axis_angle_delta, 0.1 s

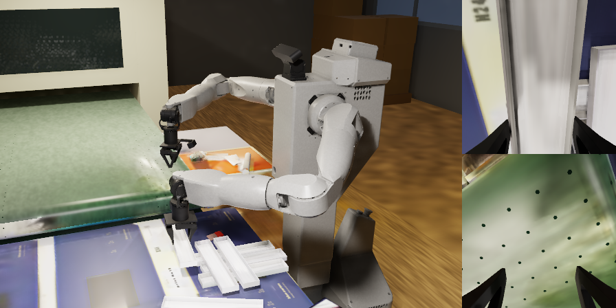R 525 -251 193, 0 0 -100, 48 88 0, 62. L 591 209 88, -1 -8 -100, -100 4 0, 54. Base. Camera 882 1662 936, -29 -89 -34, -95 31 0

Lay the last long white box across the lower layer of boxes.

right position: 0.0 0.0 0.0; gripper: 6.1
left position: -2.6 1.0 0.2; rotation: -0.63 -0.01 0.78 0.8; gripper: 5.1
base: 0.0 0.0 0.0
